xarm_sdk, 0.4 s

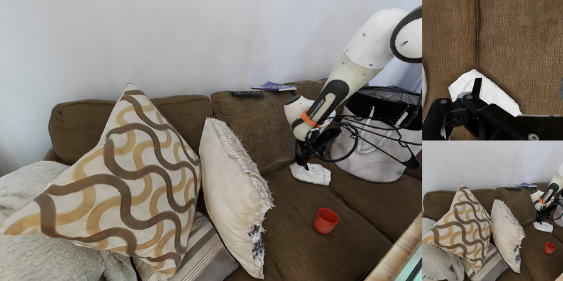R 479 -141 202, -38 -37 -85, 9 90 -44, 88. Camera 138 671 791, 69 -45 -56, -51 -86 6
arm.set_servo_cartesian([479.3, -141.4, 202.3, -152.7, -18.0, 165.1])
arm.set_gripper_position(846)

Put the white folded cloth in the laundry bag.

arm.set_servo_cartesian([525.7, -178.3, 192.9, -144.5, -7.6, 172.9])
arm.set_gripper_position(850)
